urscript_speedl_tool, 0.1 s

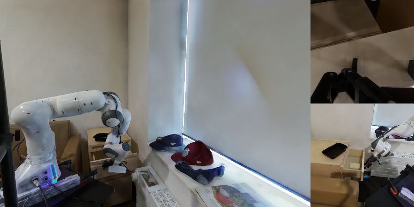R -372 703 1176, -50 75 43, -85 -34 -40, 80. Camera 543, 0 13 99, 100 -1 0

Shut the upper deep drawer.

speedl(in_tool([-0.115, 0.003, 0.091, 0.03, -0.02, 0.02]), a=5)
rq_move(26)
